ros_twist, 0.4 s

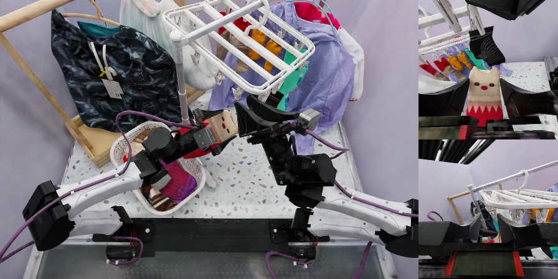R 201 -78 471, 77 38 52, 57 -77 -29, 41. L 235 -37 328, 42 -89 18, -80 -46 -39, 77. Camera -165 16 957, 49 -1 -87, 0 -100 1

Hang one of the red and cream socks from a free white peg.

right_twist: {linear: {x: 0.000, y: 0.000, z: 0.000}, angular: {x: 0.00, y: 0.00, z: 0.00}}
right_gripper: {position: 0.042}
left_twist: {linear: {x: 0.001, y: 0.002, z: 0.025}, angular: {x: -0.06, y: -0.05, z: 0.01}}
left_gripper: {position: 0.066}
